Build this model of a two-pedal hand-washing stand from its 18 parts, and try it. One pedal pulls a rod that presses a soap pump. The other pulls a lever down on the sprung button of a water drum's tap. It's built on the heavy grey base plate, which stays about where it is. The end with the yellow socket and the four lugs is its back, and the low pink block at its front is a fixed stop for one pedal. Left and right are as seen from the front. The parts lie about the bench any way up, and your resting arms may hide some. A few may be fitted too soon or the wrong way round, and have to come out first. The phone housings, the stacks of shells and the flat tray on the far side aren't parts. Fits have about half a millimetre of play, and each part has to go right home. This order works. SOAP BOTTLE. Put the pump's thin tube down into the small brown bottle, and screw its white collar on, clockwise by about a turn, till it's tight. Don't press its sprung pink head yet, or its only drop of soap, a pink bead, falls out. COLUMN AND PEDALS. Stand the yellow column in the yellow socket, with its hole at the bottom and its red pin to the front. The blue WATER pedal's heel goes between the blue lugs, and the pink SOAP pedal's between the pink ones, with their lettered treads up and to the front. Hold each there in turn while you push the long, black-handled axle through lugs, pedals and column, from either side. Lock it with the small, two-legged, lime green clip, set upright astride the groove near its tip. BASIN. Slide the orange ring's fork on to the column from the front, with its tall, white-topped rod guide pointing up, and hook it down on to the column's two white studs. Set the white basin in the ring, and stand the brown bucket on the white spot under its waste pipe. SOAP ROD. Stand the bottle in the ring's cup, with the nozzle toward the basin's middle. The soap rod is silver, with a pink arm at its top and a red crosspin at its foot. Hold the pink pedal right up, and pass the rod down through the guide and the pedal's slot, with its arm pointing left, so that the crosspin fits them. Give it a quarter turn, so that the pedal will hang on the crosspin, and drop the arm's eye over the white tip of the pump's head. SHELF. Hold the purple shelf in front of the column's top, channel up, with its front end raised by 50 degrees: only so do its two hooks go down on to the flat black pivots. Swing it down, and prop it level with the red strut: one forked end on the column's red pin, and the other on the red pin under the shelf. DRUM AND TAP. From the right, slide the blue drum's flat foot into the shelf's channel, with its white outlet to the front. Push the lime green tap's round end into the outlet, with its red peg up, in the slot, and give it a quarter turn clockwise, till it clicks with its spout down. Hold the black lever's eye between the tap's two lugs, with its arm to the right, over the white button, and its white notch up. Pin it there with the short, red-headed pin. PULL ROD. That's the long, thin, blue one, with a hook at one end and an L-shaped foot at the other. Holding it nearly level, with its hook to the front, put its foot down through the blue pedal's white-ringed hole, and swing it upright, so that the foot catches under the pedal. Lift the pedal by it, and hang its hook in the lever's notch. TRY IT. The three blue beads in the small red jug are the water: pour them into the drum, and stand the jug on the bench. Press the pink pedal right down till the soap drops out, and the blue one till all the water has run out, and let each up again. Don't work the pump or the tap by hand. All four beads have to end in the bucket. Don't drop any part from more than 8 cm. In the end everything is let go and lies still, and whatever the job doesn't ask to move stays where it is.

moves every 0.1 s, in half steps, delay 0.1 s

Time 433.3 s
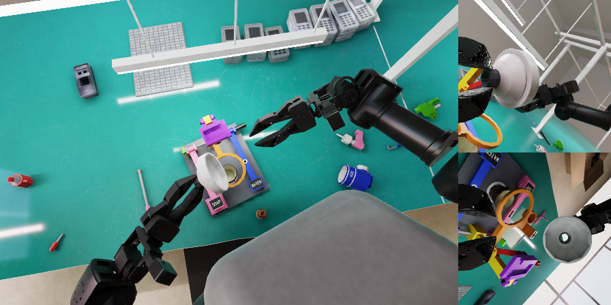C574 R512673305417539461445439557028e612626274 L480664278564490576552578466026e441643157

R456466403516464527500e464502522
R472470416510468522500e471500517
R485478436507476517500e475500514
R492488462505486509500e486498510
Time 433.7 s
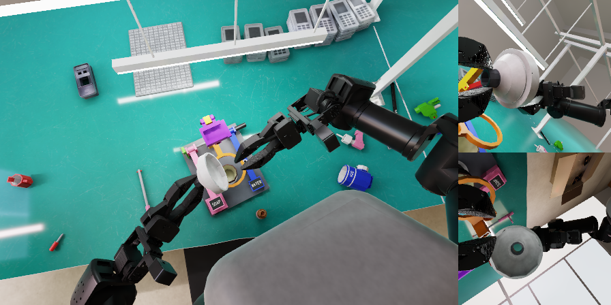C574 R503666286422527444447423536028e605627278 L480664278564490576552578466026e441643157

R500496488502494502500e495498503
R501496496
hold
hold
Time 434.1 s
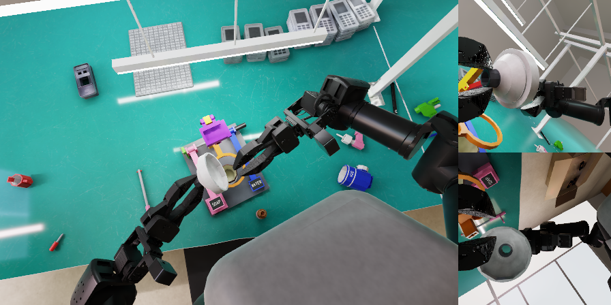C574 R503666283424526441447422533028e604627279 L480664278564490576552578466026e441643157

hold
R493500495500500500493
R488502490500500500493
R486502487500500500495
R488500488
R492498490
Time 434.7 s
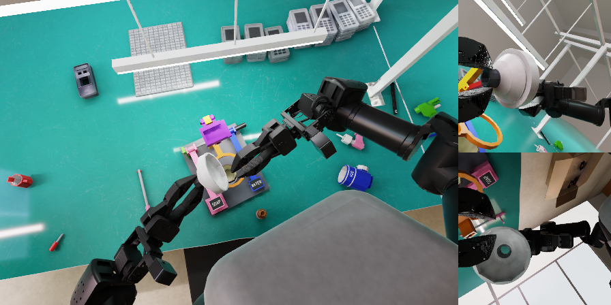C574 R501666281424527441447422533022e604627278 L480664278564490576552578466026e441643157

R493500493
R491504494
R491504492
R489502492
